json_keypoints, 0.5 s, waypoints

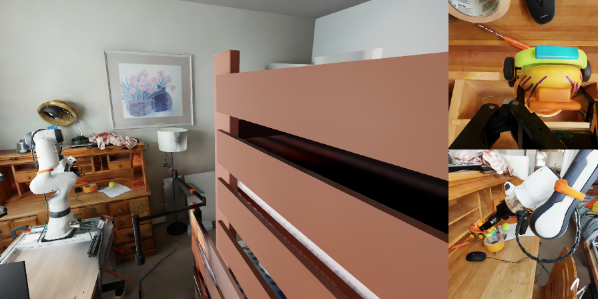R 640 111 220, 75 4 -66, -7 100 -2, 58. Camera -1668 -699 1016, 92 -27 -28, -28 -96 0
{"arm": {"points": [550.4, 106.1, 299.2, 643.1, 72.7, 220.5, 637.4, 150.2, 219.2]}}

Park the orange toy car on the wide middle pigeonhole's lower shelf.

{"arm": {"points": [618.1, 114.0, 279.2, 716.7, 102.0, 209.2, 713.7, 140.3, 208.9]}}
